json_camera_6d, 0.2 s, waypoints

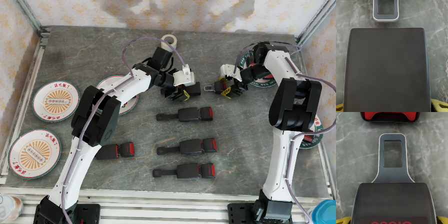R 219 -100 943, -71 31 64, -6 -92 38, 53. L 71 -89 940, 74 23 64, 6 91 -40, 48. Camera 839, 2 -40 -92
{"right": {"position": [0.219, -0.100, 0.943], "rotation": [-0.706, -0.230, -0.670, -0.062, -0.922, 0.383], "gripper": 0.053}, "left": {"position": [0.071, -0.089, 0.940], "rotation": [0.674, -0.333, -0.659, 0.062, 0.915, -0.399], "gripper": 0.048}}

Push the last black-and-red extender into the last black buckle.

{"right": {"position": [0.216, -0.099, 0.937], "rotation": [-0.689, -0.251, -0.680, -0.063, -0.914, 0.401], "gripper": 0.012}, "left": {"position": [0.071, -0.088, 0.940], "rotation": [0.677, -0.339, -0.653, 0.073, 0.914, -0.399], "gripper": 0.005}}
